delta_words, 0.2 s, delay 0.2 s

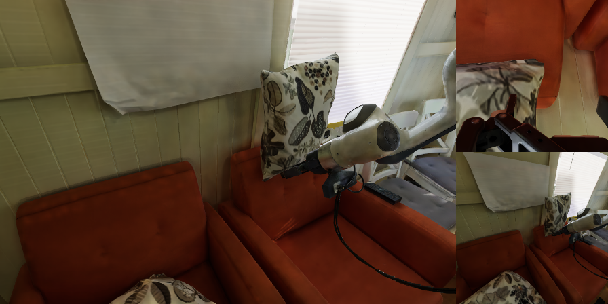R 234 474 663, -39 72 58, -83 0 -56, 87. Camera 621, 1 52 86, 100 -3 0

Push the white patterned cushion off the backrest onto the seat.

R left 3 down 42 away 43 tipaway 0 open 1
